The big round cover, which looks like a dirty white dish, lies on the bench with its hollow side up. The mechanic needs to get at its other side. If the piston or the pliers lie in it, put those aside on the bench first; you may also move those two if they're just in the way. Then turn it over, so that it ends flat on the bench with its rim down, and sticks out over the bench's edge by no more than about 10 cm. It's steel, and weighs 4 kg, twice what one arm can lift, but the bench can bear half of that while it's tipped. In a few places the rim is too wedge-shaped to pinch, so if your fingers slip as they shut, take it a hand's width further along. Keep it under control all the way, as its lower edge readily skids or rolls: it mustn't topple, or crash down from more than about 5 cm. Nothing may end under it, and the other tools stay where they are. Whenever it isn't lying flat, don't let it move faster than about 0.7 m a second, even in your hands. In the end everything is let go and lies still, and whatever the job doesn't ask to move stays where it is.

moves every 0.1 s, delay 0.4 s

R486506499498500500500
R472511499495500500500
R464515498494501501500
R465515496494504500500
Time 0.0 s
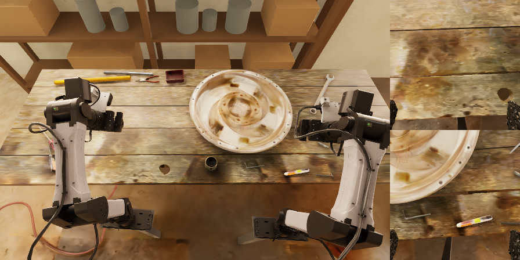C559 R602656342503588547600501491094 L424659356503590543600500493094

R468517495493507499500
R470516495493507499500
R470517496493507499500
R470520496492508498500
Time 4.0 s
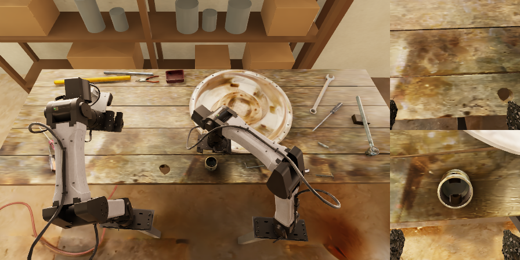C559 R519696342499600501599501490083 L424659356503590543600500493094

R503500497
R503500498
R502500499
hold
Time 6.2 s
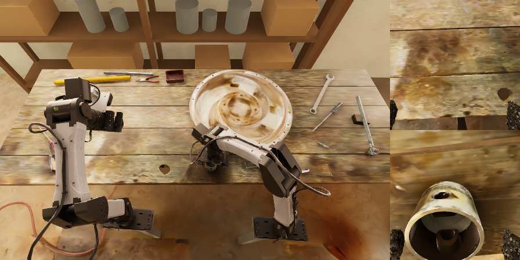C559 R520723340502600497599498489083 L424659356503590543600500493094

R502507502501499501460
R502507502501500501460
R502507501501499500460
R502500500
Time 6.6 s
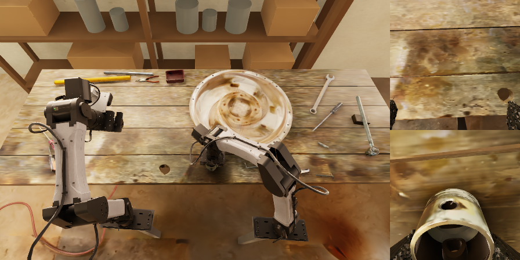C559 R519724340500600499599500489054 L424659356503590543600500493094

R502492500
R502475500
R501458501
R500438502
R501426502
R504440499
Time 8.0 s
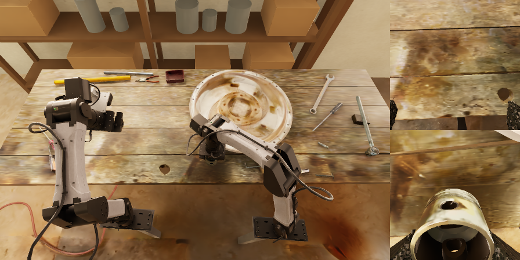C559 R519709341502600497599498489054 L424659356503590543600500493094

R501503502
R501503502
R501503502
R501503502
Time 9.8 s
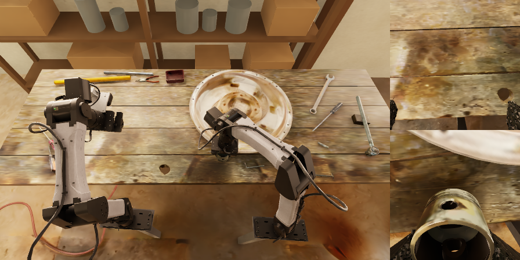C559 R532703343501600498599498486054 L424659356503590543600500493094

R540500507502498502490
R540500507502498502490
R539501506502498502490
R538502506502497501490
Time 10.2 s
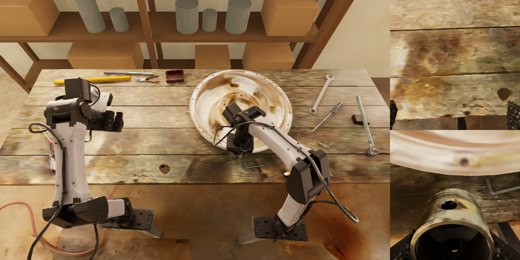C559 R547702345501600497599499484054 L424659356503590543600500493094

R539502506503497501490
R538502506503497501490
R540503506503497501490
R540503507503497501490
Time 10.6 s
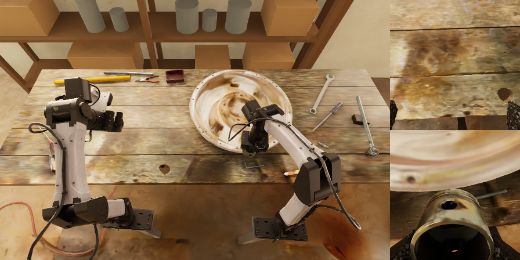C559 R561702347501600497598499482054 L424659356503590543600500493094

R539504507503497501490
R539505507503497501490
R539506507502496501490
R538508508502496501490
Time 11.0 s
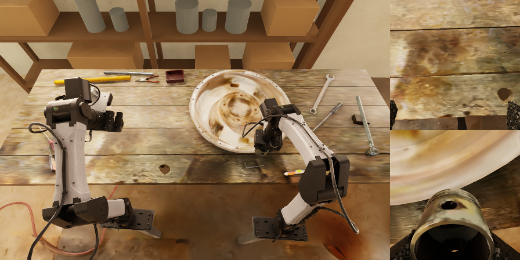C559 R575703349500600497598499480054 L424659356503590543600500493094

R538510508501497501490
R538512511501497501490
R538514512500497501490
R539514515501497501490
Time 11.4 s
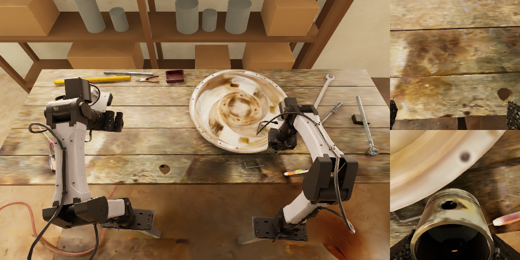C559 R590703350500600499598500479054 L424659356503590543600500493094

R540513518503497500490
R539512518503497500490
R540515518503497500490
R540517518503497500490
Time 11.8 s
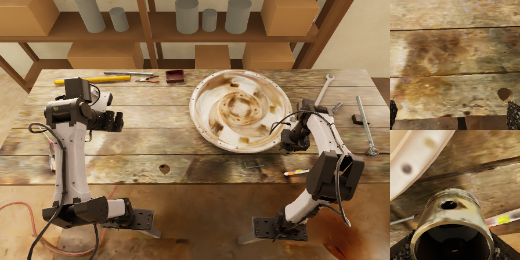C559 R603706350500600497597500478054 L424659356503590543600500493094

R540519517503498500490
R536525516503498500490
R532531516503498500490
R528534515503498500490
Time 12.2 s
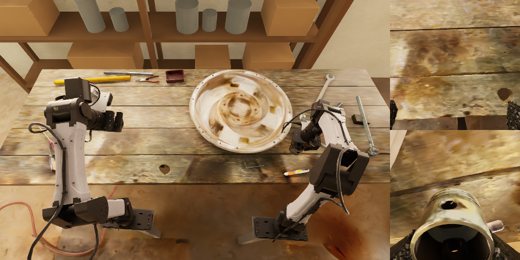C559 R617709352500600497597500477054 L424659356503590543600500493094

R518531515503498500490
R510527513503498500490
R503522511503498500490
R500521508
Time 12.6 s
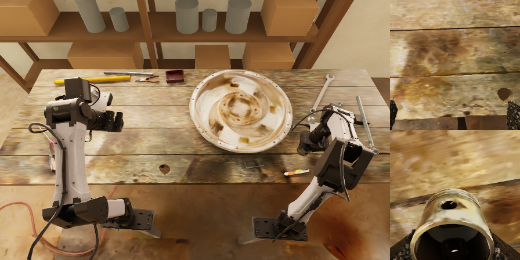C559 R628716354499600497597500476054 L424659356503590543600500493094

R498519504
R496519502
R496517501499499502522
R495516500499499502522
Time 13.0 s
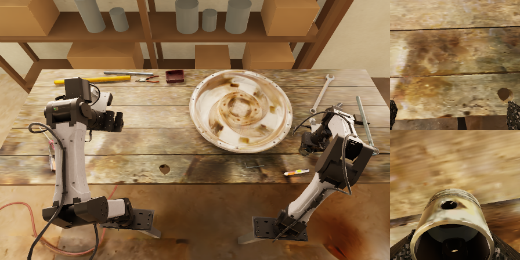C559 R633721356501600500597499477054 L424659356503590543600500493094

R495515500499499502520
R495515499
R495514499
R497510499
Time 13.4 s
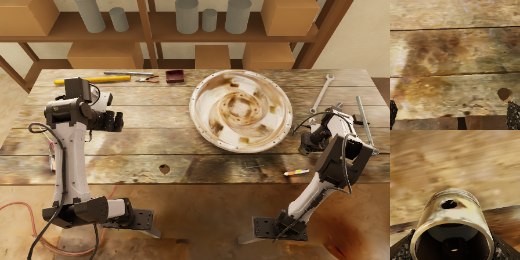C559 R633722357501600501597499477065 L424659356503590543600500493094

R498492500
R498475501
R498455501
R498436502
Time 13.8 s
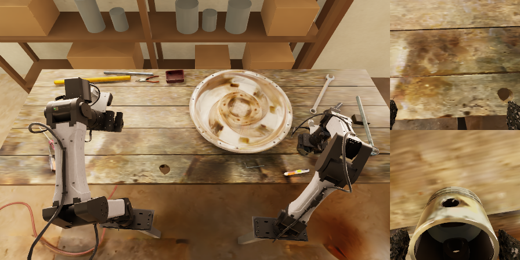C559 R633726357501600499597499478075 L424659356503590543600500493094

R498444500
R495459495
R493474490
R494478493
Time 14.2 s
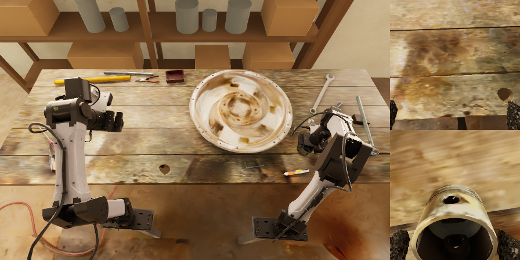C559 R633722357500600499597500478075 L424659356503590543600500493094

R496478496
R498479499
R500483501503500499500
R500491502
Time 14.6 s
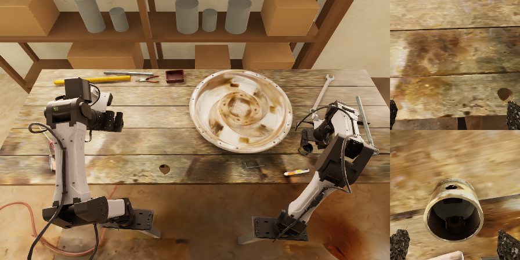C559 R633716358499600498598500478075 L424659356503590543600500493094

hold
R499503500
R500503500
R500503501
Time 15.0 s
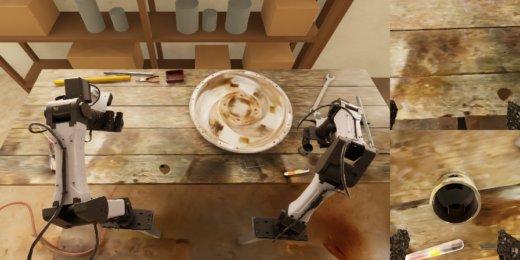C559 R633710357500600499598500478075 L424659356503590543600500493094

R500503501
R500503501
R500503501
R500503501
R500503501
R500503501
R500498502501502502500 L511506508499499497500
R499492504503503505500 L523513516498498495500
R499487506504504507500 L531518523497497493500
R497489505503503506500 L523517520497496494500
R497492505502504507500 L521518522497494493492
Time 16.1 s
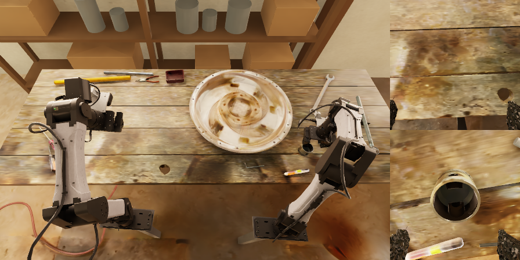C559 R633709357500600499598500478075 L424659356503590543600500493094

R494494505502504508500 L524518524498493493492
R494492509502505510500 L532521528498494492495
R496497506501505508500 L523517522498495494500
R495500507501505509495 L523517523498494493495
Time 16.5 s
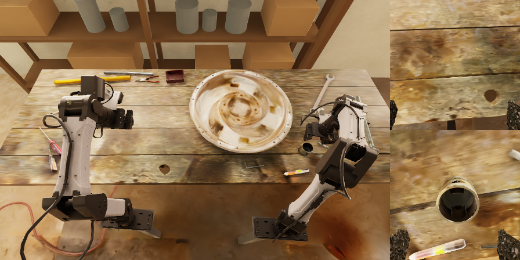C559 R633705359498600505597503477075 L432663360508591540600494493092

R493501507500506510495 L525517524499494492500
R493498512502506511500 L534521527498495491500
R495499509501506509500 L527518522498496492500
R494500509501506509500 L528518522498496492500
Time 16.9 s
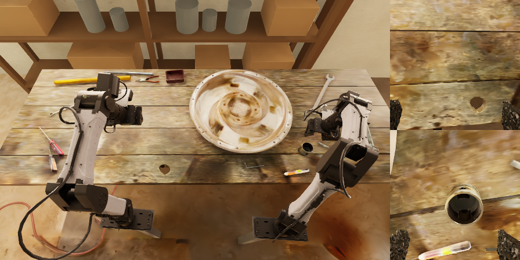C559 R632701362493599510597509476074 L440668365512592537599489496085

R494501510501506509500 L530518523498495491500
R494500514502507510500 L537522526497496489500
R494502510501506509500 L529518521497496491500
R494503511501506509495 L529516522498496491492
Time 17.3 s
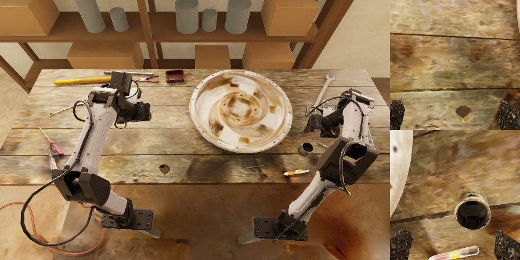C559 R631699366488598514595516474071 L448673371516592535599483500082

R493503513501506510495 L532514524499496490492
R493502517502506511500 L539516528499496489495
R494503512501505509500 L531512523499497491500
R492504512501505510500 L531509525500496490500
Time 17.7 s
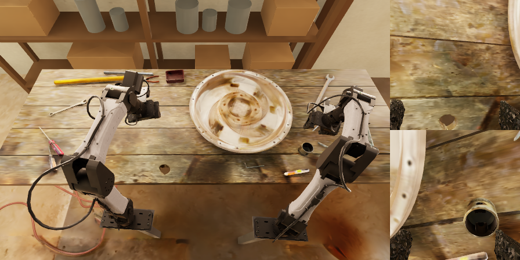C559 R630698370483597518594522472070 L456679377520593532597477504080

R491505513502506510500 L533507527501496489500
R491505517503506511500 L539511531501496488500
R493506514502505509500 L532509524500498491500
R494507517503505509500 L532511523499497490492
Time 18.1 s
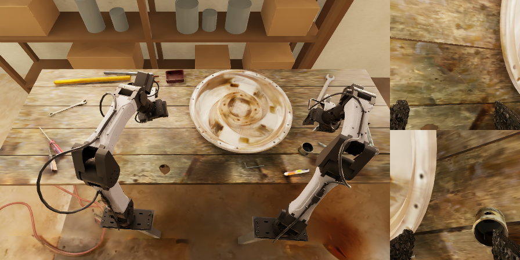C559 R629697374478595522591528470066 L464686381525593528596472508074

R494507519504506509500 L534510525500497490492
R493508521505506509500 L538512528500497489495
R495507519504505508500 L533511522500498491500
R496509518504505507494 L528511519499497491500
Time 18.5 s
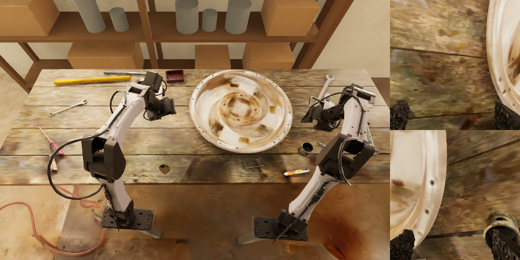C559 R627697376473593525588535468066 L472691387530591527593466511072

R496511517504504507494 L524508517500497491500
R496511516504504506500 L523507518501498492500
R495513514503503506500 L523507516501499493500
R495515511502503506500 L521506514500499493500
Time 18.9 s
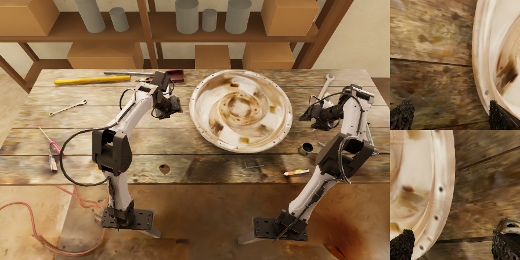C559 R626697379468591528585541466065 L480696392535590526591461514065

R494516509501502506500 L519504513500499494500
R494515508501502506500 L517503512501499494500
R494514508501502505500 L516504511501500495500
R494514508501502505500 L516504510500500495500
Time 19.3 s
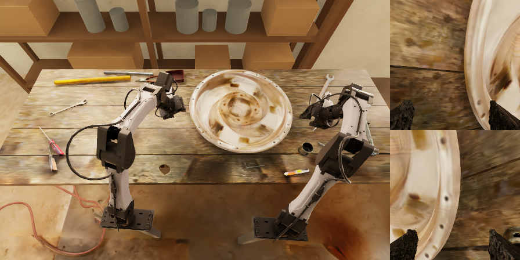C559 R626697382466588532583544466061 L484699396538589525589457517065

R494514508501502505500 L516506509500500495500
R495511508501502505500 L514504508500500496500
R495510507500502504500 L513502506501500496500
R495510505500501504500 L511501505501501496500
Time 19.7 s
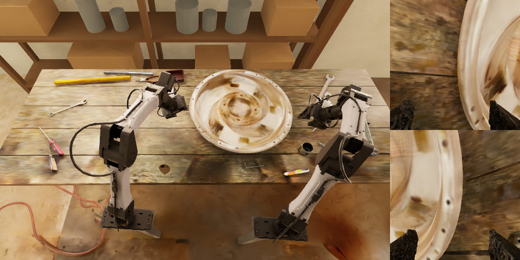C559 R625698383465587534582546465061 L486701398540588526587455518065

R495510505500501504500 L510501505501501497500
R495510505500501503500 L509501504
R496510504499501503500 L509502504
R497509503 L508501504
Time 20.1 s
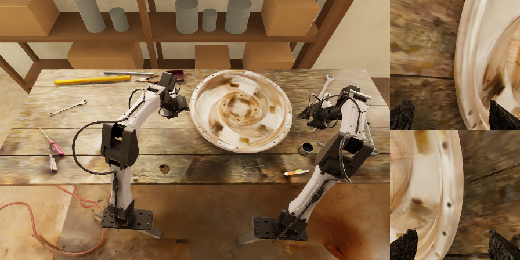C559 R625699383464587535581547465061 L488702398541587526586453519065

R499506502 L506500503
R500502500 L503498502
L501498502
hold
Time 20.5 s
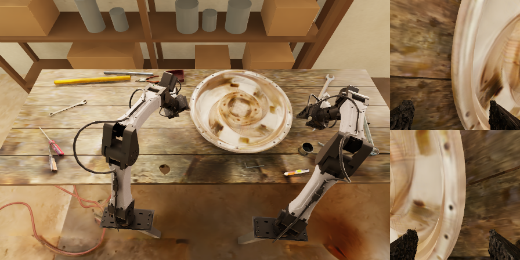C559 R624701384463586535579549464061 L489702399543587526586452519065

hold
hold
hold
hold
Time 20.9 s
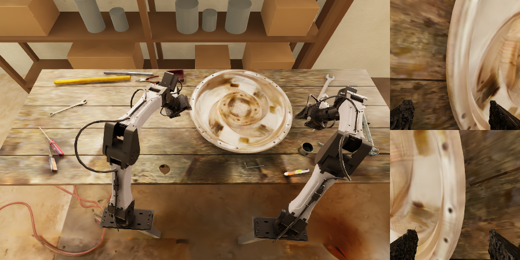C559 R624702385462586535579550464061 L491702400544586526585451518065

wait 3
R494511505 L507513503
R489523510 L514525507
R487526513 L517531509
R488526517 L517533509
R493524519503501498500 L514528510
R495525517502501498500 L511522510
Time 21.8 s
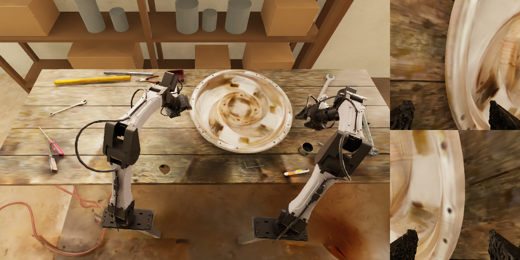C559 R623704385461586534578550463061 L491703400544586526585451518065

R497524515 L509519510
R498519513 L506515508
R499517511 L504512508
R499515509 L503509508
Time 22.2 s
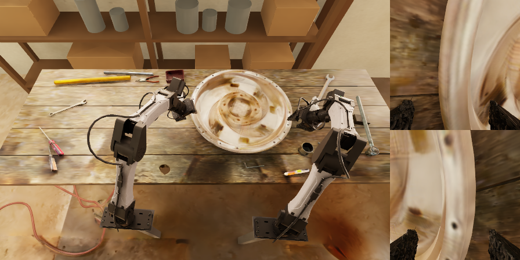C559 R618711388461586534579550464061 L497713402545586524585451518065

R499515508 L503508507
R499515507 L503508507
R499514506 L502507506
R499514506 L501506506
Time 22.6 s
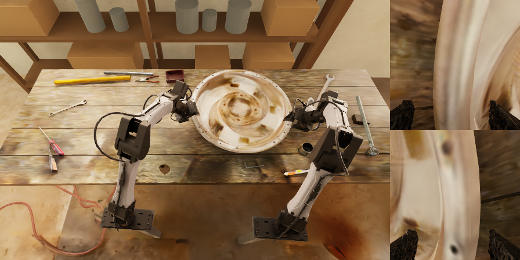C559 R616715391461585534579551465061 L500719403545586523585450518065

R499513506 L501506506
R501512505500501499460 L500504506502498502460
R501510503500501499460 L499503505502498502460
R502508502499501499460 L498502504502498502460
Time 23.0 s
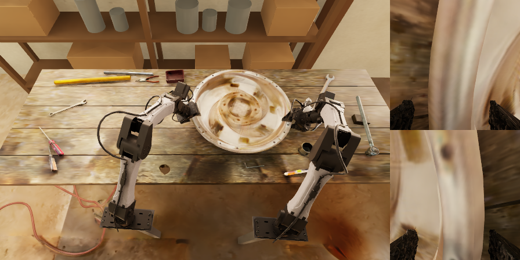C559 R615718392461585535579551465061 L502721404546586523585450518065

R497505504501500500469 L495503504501498503468
R497505504501500500469 L495503504501498503468
R497505504501500500469 L495503504501498503468
R497505504 L495503504501498503490
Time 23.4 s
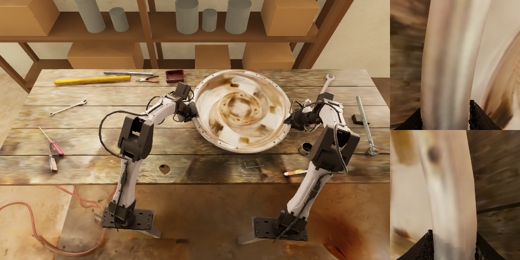C559 R616720392462586535579549464031 L503722405547585524584449518033

R497505504 L495502504501498503490
R497505504 L495502504501498503490
R497504504 L496502503501498503490
R497505504 L496502503501498503490
R497505504 L496502503501498503490
R497505504 L496502503501498503490
R497505504 L496502503501498503490
R497505504 L496502503501499503490
R497505504 L496502503501498503490
R497505504 L496502503501499503490
R497505504 L496502503502499503490
R497505504 L496502503502499503490
R499486506497500500490 L498486506498499502490
